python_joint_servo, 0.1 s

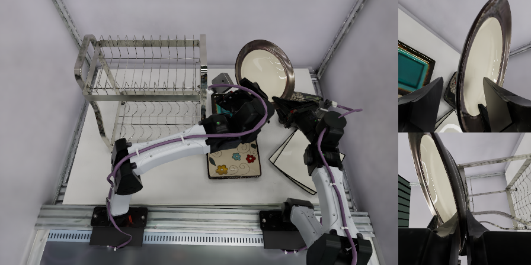R joints -7 50 37 8 -33 95, 313 -226 331, 90 43 -5, -9 8 -99, 6. L joints -71 111 113 -21 -70 -65, 312 -121 380, 99 2 -13, 11 -68 72, 56. Camera -176 8 968, 50 2 -87, 2 -100 0
right.servo_j([-0.122, 0.864, 0.651, 0.148, -0.573, 1.650])
right.gripper.move(0.006)
left.servo_j([-1.234, 1.938, 1.980, -0.374, -1.224, -1.143])
left.gripper.move(0.056)

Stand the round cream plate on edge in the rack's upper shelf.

right.gripper.move(0.000)
left.servo_j([-1.231, 1.961, 1.984, -0.339, -1.211, -1.111])
left.gripper.move(0.055)
